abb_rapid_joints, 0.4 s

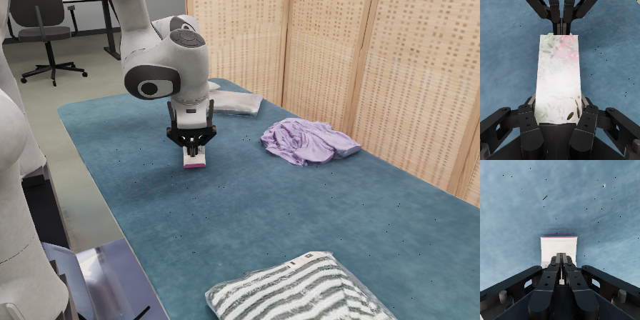R joints 26 22 15 -138 52 174 52, 417 74 46, 10 32 -94, -94 33 1, 1. L joints -5 24 9 -130 -46 128 105, 462 188 43, -19 -52 -83, -94 33 1, 53. Camera 117 -770 517, 40 77 -49, 89 -46 0
T_ROB_R: MoveAbsJ [25.6,22.2,15.2,-138.1,51.8,173.5,52.2], vmax, fine, tool0;
T_ROB_R: g_MoveTo 1.3;
T_ROB_L: MoveAbsJ [-5.3,24.1,8.9,-129.7,-46.0,128.4,105.0], vmax, fine, tool0;
T_ROB_L: g_MoveTo 53.4;

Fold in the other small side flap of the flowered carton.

T_ROB_R: MoveAbsJ [6.3,20.4,33.0,-140.1,79.5,176.1,21.1], vmax, fine, tool0;
T_ROB_R: g_MoveTo 0.0;
T_ROB_L: MoveAbsJ [-5.6,24.0,9.0,-129.8,-46.1,128.1,104.8], vmax, fine, tool0;
T_ROB_L: g_MoveTo 13.9;
